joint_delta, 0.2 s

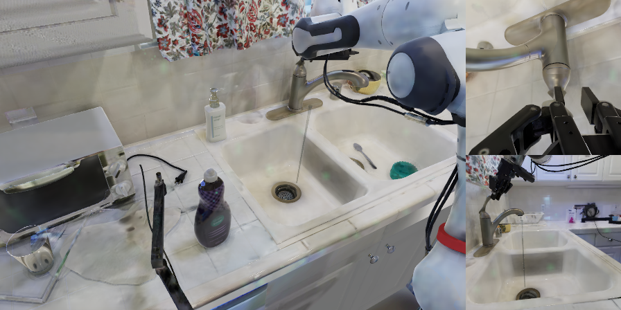R joints 15 26 -5 -87 -5 148 13, 814 145 464, 57 3 -82, -4 100 1, 26. Camera -280 407 957, 77 -1 -64, -1 -100 0

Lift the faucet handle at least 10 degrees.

R522389486346462542539523
